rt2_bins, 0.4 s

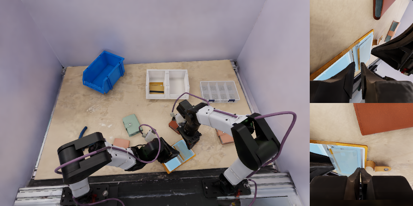R 187 -169 24, -10 13 -99, 49 -85 -17, 0. L 158 -100 19, 41 -68 -62, 31 -53 79, 12. Camera -90 3 864, 54 -2 -84, -5 -100 -1

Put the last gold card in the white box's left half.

0 128 128 128 128 128 128 255 129 127 127 128 128 128 218
